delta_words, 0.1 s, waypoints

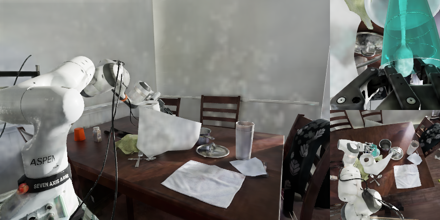R 47 316 1231, 70 68 -23, 29 3 96, 30. Camera 478, -1 20 98, 100 3 0

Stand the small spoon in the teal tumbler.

R right 6 away 8 tipaway 1 ccw 1 tipright 2 close 30
